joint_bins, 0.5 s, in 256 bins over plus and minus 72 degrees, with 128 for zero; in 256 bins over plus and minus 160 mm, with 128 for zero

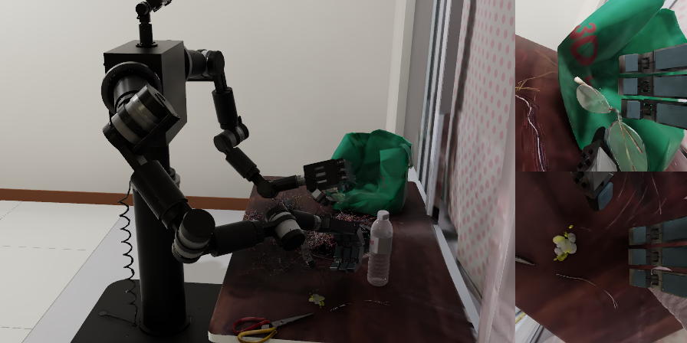R joints 131 -42 -136 -74 77 26 -47, 504 -233 55, -9 -43 -90, -97 -16 17, 55, tips -111 -59 135, -117 -121 135, -93 -142 135, -69 -160 128. L joints -92 -70 -70 56 -47 56 -103, 575 318 65, 28 67 -69, 65 39 65, 30, tips -109 68 130, -102 104 127, -77 122 129, -53 138 120. Camera 463 -1776 913, -9 93 -34, 99 10 0

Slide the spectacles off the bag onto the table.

128 128 128 128 128 128 128 121 128 128 128 128 128 128 128 128 128 128 128 128 128 128 128 129 128 128 129 54 128 129 127 131 124 127 130 125 126 130 124 126
